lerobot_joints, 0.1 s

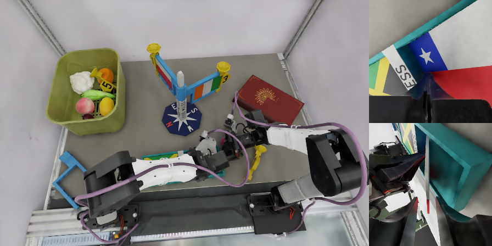R joints 11 91 35 -21 -63 15, 175 -113 75, -8 89 -44, 1 -44 -90, 30. L joints -72 109 68 -41 -30 -41, 168 2 32, 51 3 -86, -41 -87 -27, 0. Camera -33 32 816, 45 -3 -89, -7 -100 -1
{"right_j1.pos": 11.0, "right_j2.pos": 90.7, "right_j3.pos": 34.6, "right_j4.pos": -21.2, "right_j5.pos": -62.6, "right_j6.pos": 14.9, "right_grip.pos": 34, "left_j1.pos": -72.3, "left_j2.pos": 108.8, "left_j3.pos": 68.3, "left_j4.pos": -40.7, "left_j5.pos": -30.5, "left_j6.pos": -41.1, "left_grip.pos": 0}

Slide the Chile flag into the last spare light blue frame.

{"right_j1.pos": 13.0, "right_j2.pos": 90.7, "right_j3.pos": 33.6, "right_j4.pos": -14.9, "right_j5.pos": -60.8, "right_j6.pos": 19.5, "right_grip.pos": 33, "left_j1.pos": -71.9, "left_j2.pos": 109.3, "left_j3.pos": 67.6, "left_j4.pos": -39.7, "left_j5.pos": -29.5, "left_j6.pos": -42.0, "left_grip.pos": 0}
